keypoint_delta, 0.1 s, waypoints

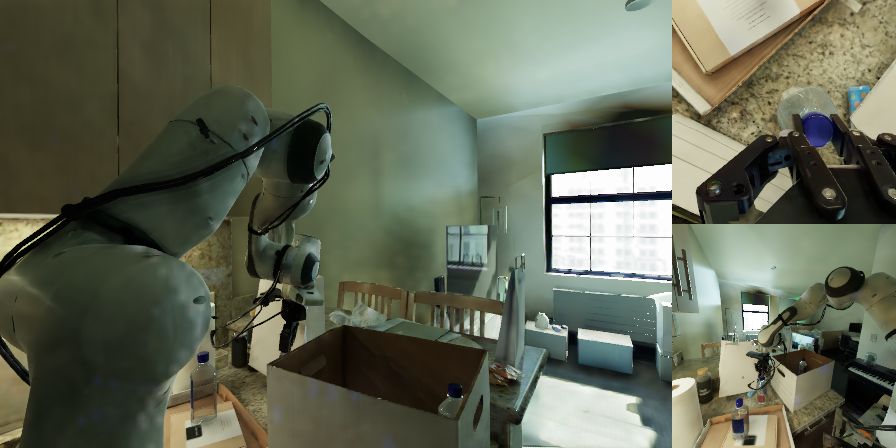R -149 371 932, -21 98 -1, 7 2 100, 30. Camera 547, 0 0 100, 100 1 0

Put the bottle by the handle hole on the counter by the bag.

R500502499503501531497500472
